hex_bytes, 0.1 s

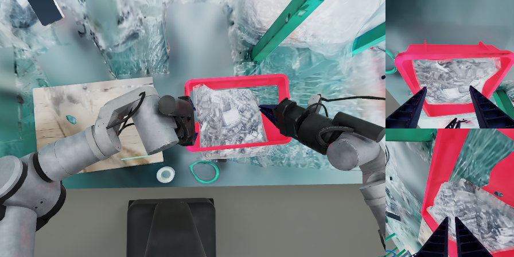R 289 736 122, -41 76 50, 42 64 -64, 12. L 76 734 78, 35 93 8, -10 -5 99, 69. Camera 849, 10 99 8, 100 -10 0

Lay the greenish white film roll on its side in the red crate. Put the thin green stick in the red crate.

7718127E284E81F74DC428507D97E780581F7FB638
